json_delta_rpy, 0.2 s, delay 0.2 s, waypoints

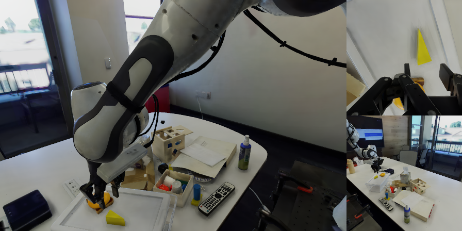R 581 323 195, 1 0 -100, -11 99 0, 46. Camera 149 530 629, 60 -71 -37, -77 -63 -3

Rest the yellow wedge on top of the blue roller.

{"arm": {"position": {"x": -0.5, "y": 8.5, "z": -15.4}, "rotation": {"roll": -0.3, "pitch": 0.5, "yaw": -0.5}}}
